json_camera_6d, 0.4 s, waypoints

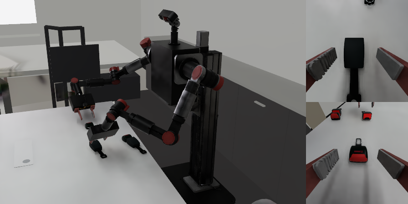R -404 90 2065, 39 78 -49, -88 16 -44, 70. L -291 199 1769, -36 47 81, 86 -17 48, 70. Base. Camera 855, 0 -94 -34
{"right": {"position": [-0.404, 0.090, 2.065], "rotation": [0.265, -0.605, -0.751, -0.883, 0.161, -0.441], "gripper": 0.070}, "left": {"position": [-0.291, 0.199, 1.769], "rotation": [-0.368, -0.865, 0.342, 0.859, -0.175, 0.482], "gripper": 0.070}, "base": [0.000, 0.000, 0.000]}

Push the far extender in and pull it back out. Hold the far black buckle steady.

{"right": {"position": [-0.403, 0.096, 2.063], "rotation": [0.265, -0.606, -0.750, -0.884, 0.157, -0.440], "gripper": 0.070}, "left": {"position": [-0.299, 0.201, 1.774], "rotation": [-0.370, -0.866, 0.335, 0.857, -0.179, 0.483], "gripper": 0.070}, "base": [0.000, 0.000, 0.000]}
